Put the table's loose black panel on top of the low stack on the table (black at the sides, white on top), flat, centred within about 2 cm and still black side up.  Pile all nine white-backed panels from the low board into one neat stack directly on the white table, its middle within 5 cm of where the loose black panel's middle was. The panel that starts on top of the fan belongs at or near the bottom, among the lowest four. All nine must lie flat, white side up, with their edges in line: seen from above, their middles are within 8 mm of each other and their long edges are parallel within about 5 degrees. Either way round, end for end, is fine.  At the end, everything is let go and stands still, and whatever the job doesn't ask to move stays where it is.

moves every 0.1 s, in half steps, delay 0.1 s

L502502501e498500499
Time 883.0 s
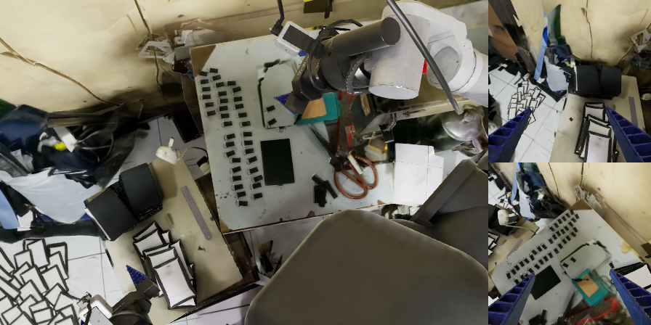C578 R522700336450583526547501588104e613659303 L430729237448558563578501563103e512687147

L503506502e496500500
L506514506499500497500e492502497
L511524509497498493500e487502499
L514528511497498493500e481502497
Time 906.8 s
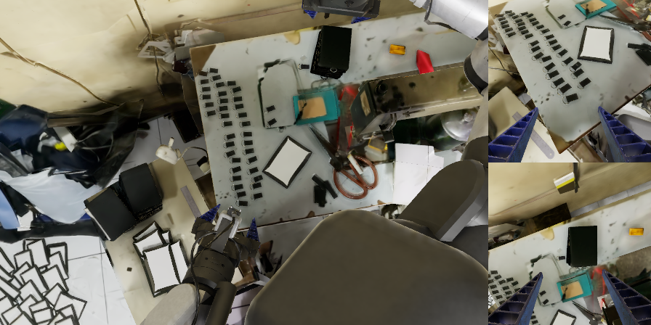C578 R550714375502597525599501486083e597642321 L495750273527562574593503464083e443671176

L416498420501472498500
L416498420501472498500
L416498420500474500500
L416498420500474500500
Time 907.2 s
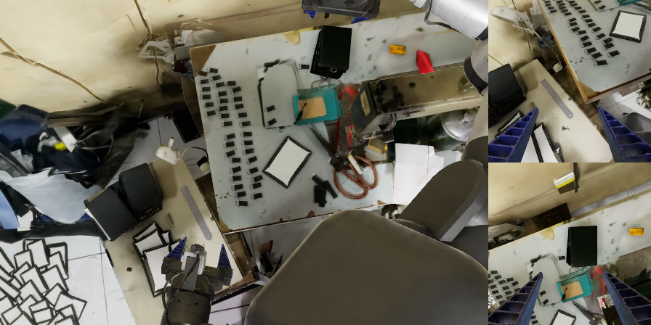C578 R550714375502597525599501486083e597642321 L479750259513561578598504481083e445668155

L415508422500466500500
L417516421500462500500
L429548429500466500500
L434576439500472500500
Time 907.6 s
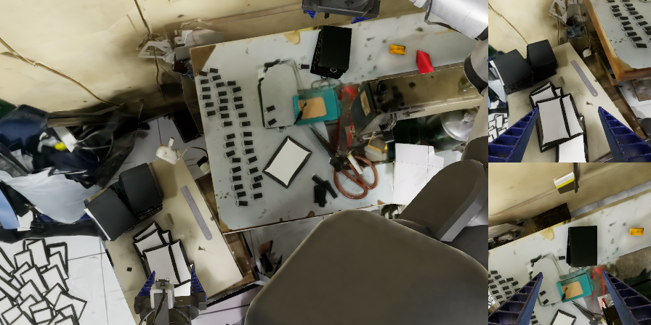C578 R550714375502597525599501486083e597642321 L459752241492560579600504507083e457666137

L459602457500476500500
L472616470499476502500
L489596481497480498500
L490572482497484498500
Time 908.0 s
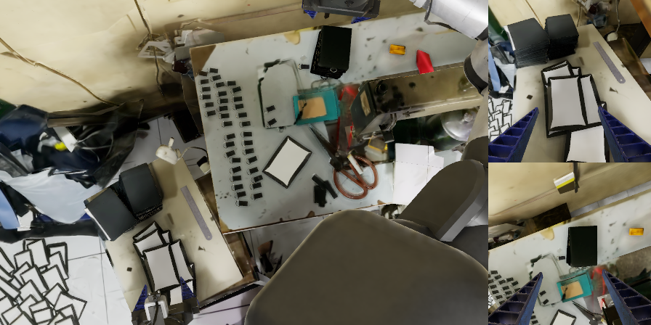C578 R550714375502597525599501486083e597642321 L452771235480560578597505522083e479679136

L494534494500492500500e553526524
L498512492
L496500495
hold
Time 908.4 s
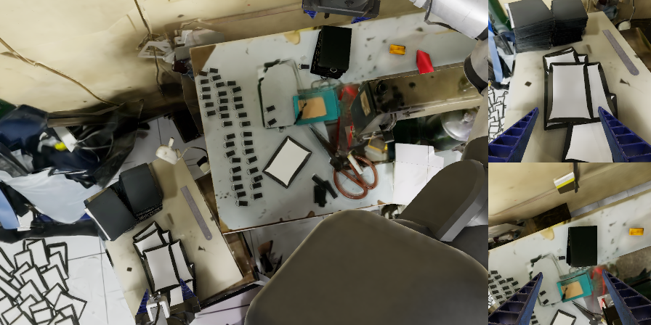C578 R550714375502597525599501486083e597642321 L452778234476560576596505527083e489685140

hold
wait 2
L501510506
L499522509501500503500
L497522505
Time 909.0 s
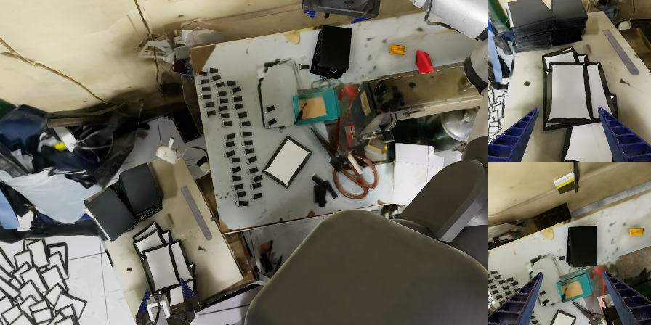C578 R550714375502597525599501486083e597642321 L452779234476560576596505527083e490686142

L494518501
L496514500
L498508503
L497506501
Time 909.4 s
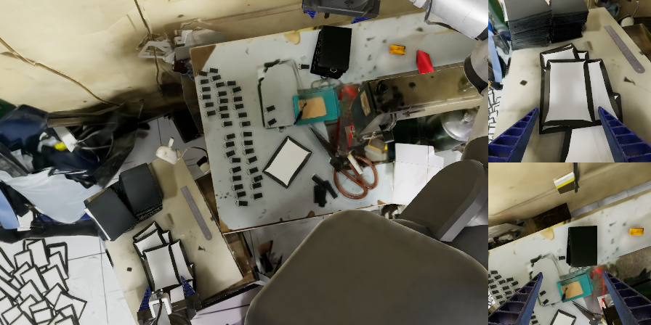C578 R550714375502597525599501486083e597642321 L451782235475560576596505527083e494688146

hold
hold
hold
hold
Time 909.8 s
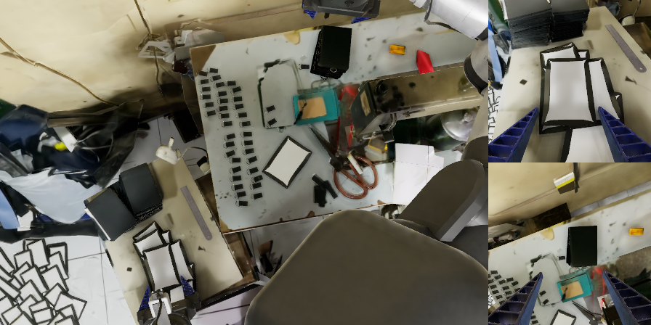C578 R550714375502597525599501486083e597642321 L451783235475560576596506527083e494689146

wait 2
L500500500500500500478
L500500500500500500478
L500500500500500500488
L500500500500500500491
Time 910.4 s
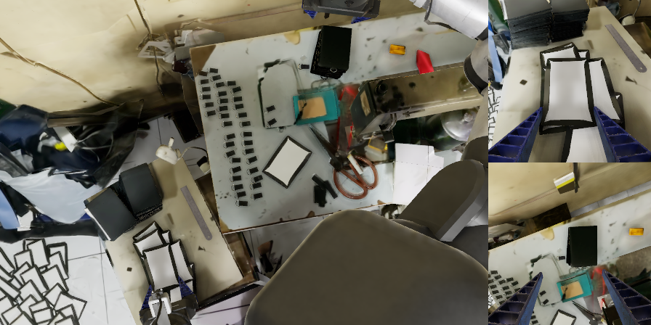C578 R550714375502597525599501486083e597642321 L451783235475560576596506527071e494688146

L500500500500500500491
L500500500500500500491
L500490500
L500482500
L500468500
L504458500
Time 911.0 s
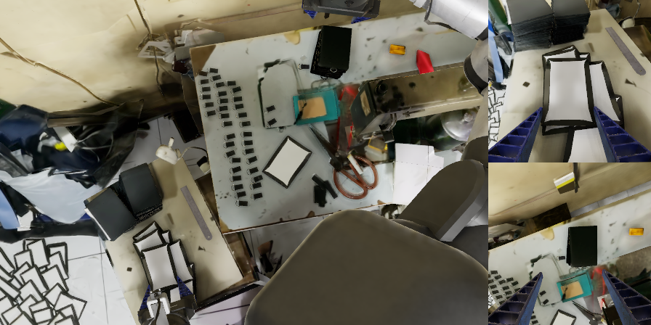C578 R550714375502597525599501486083e597642321 L451781235475560576596506527071e492688145

L506470502
L507488504
hold
hold
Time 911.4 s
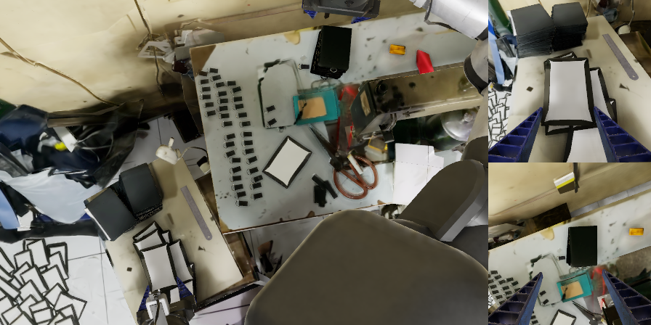C578 R550714375502597525599501486083e597642321 L451775235475560576596506527071e485683139

hold
L502472501498502499490
L503444502498504499490
L519408519502512501490
L532386528503514499490
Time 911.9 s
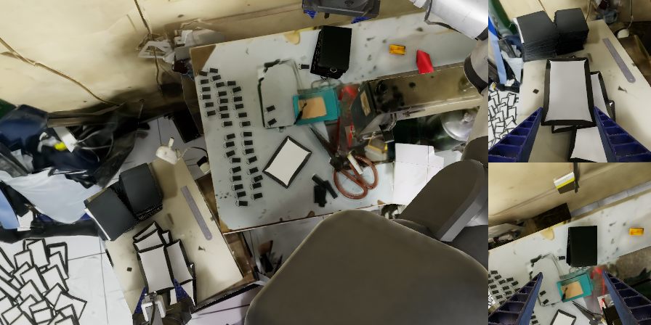C578 R550714375502597525599501486083e597642321 L451768235476561576596506526071e475677136

L553394548501518498490
L572414562501522498490
L589446576501534498490
L593472581499542497490
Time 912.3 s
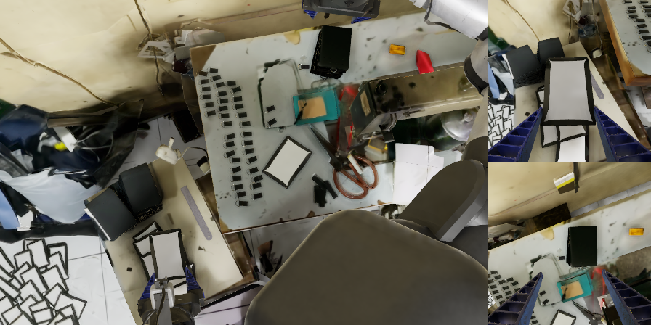C578 R550714375502597525599501486083e597642321 L462749244487561578599505512071e457668138

L593488585499538497490
L594496586501534498490
L598502584501532498490
L592504582500532500490
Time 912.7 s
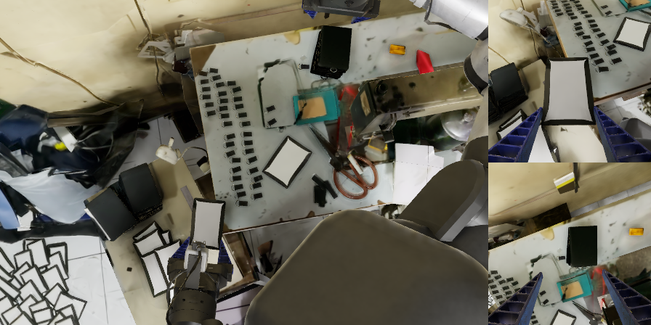C578 R550714375502597525599501486083e597642321 L482747262510561578599503485071e448671156

L592502582500532500490e479510629
L591504584499532502490e487502636
L592506582499536502490
L591506584500538500490
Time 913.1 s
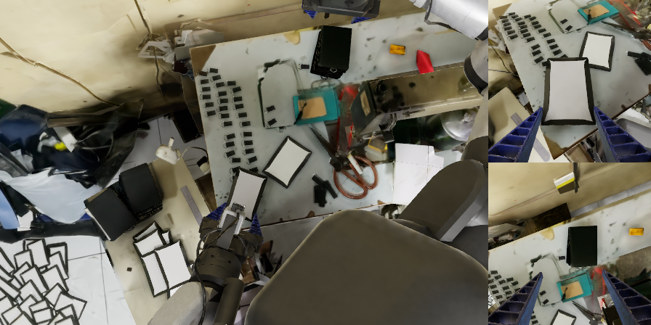C578 R550714375502597525599501486083e597642321 L503748279529562573593501463071e445674182

L580514579500534500490
L576522574499532502490
L552532557501518503490
L532536542
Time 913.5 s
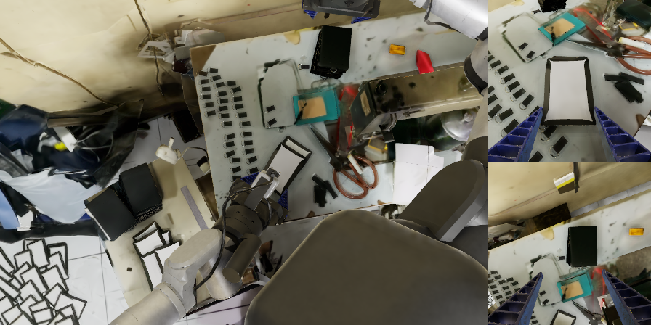C578 R550714375502597525599501486083e597642321 L521751294546561564582500442071e450671207

L516536520
L511524509
L498514503
L503504499
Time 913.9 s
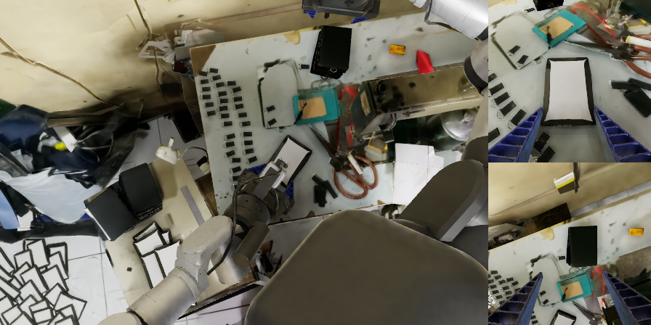C578 R550714375502597525599501486083e597642321 L524756299546561564581501442071e457673212

hold
hold
L501502498500500500514
L501502498500500500513
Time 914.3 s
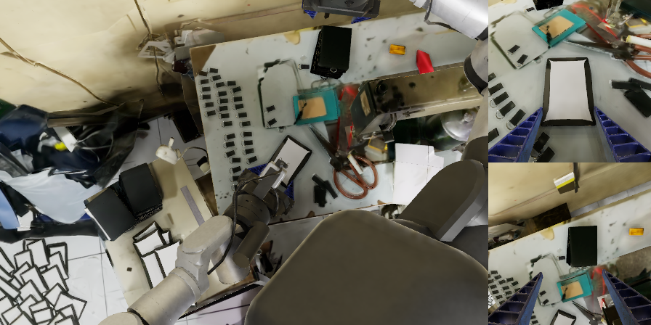C578 R550714375502597525599501486083e597642321 L524756299546561564581501442072e457674212

L500500500500500500509
hold
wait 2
L494490494
L489478488
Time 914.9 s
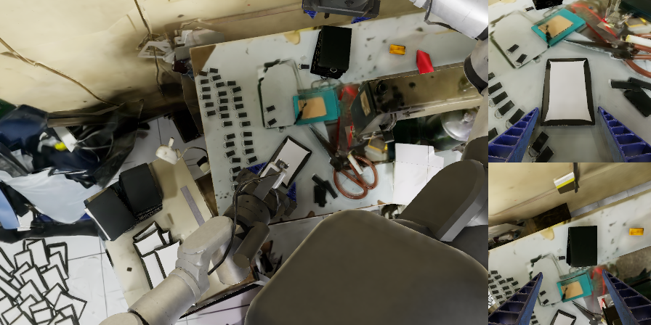C578 R550714375502597525599501486083e597642321 L524756298546561564581501442083e456673211

L467468470
L451464454
L431476441500480500500
L425482435502460501500
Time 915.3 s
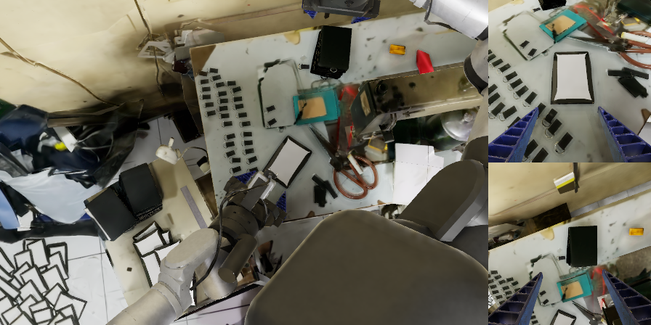C578 R550714375502597525599501486083e597642321 L515751291543562566583502444083e449671203

L419492420499456497500
L411494417499460497500
L402500416500462500500
L406500414500464500500
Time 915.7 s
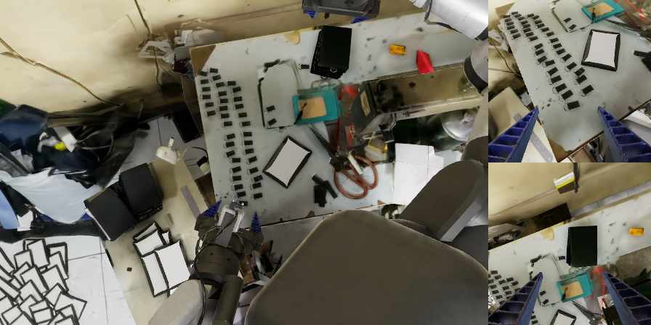C578 R550714375502597525599501486083e597642321 L496749276522561576595503470083e446675175

L401502413500462500500
L400502415500462500500
L405510415500458500500e531482406
L407516419500454500500e543488421
